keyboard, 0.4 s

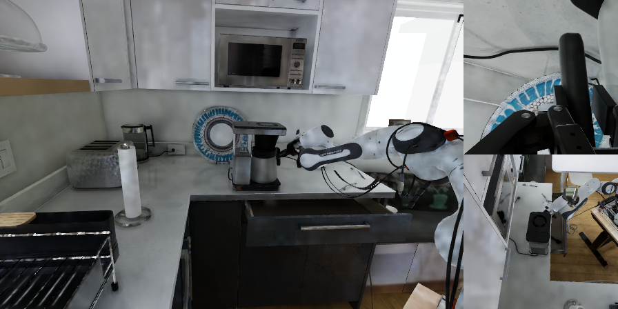R 271 379 1201, -45 58 67, -77 12 -63, 26. Camera 716, 1 30 95, 100 -3 0

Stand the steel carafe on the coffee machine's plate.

> z10
